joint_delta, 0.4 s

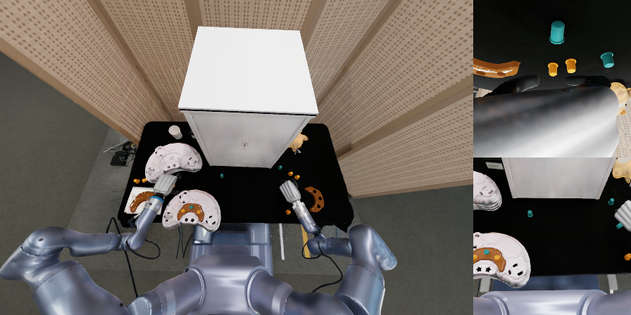R joints 30 -87 -13 -80 -72 77 -75, 379 -354 89, 41 -50 -77, 78 63 0, 35, tips 5 99 113, -7 129 139, -14 88 86, -30 82 72, -47 87 67. L joints -34 -72 7 -107 52 70 31, 369 285 120, 4 -23 -97, 100 -2 5, 64, tips -14 97 127, -7 147 141, 8 84 88, 24 83 75, 41 91 65. Camera 222 -24 901, 37 -1 -93, 0 -100 2

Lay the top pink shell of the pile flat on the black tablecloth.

R500500500500500500500499t500500500 L438539472563435400451507t500501499i500499500
